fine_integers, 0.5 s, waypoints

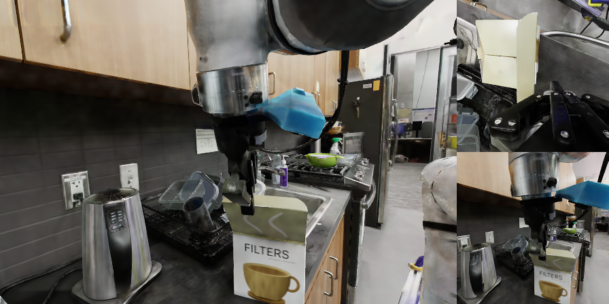R 255 310 257, 15 -27 -95, -46 83 -31, 0. Camera 41 542 387, 74 -66 -11, -67 -74 -3
25512,31001,25664,-7622,29330,-4702,0

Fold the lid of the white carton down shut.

25265,31257,23711,-7433,29352,-4625,43
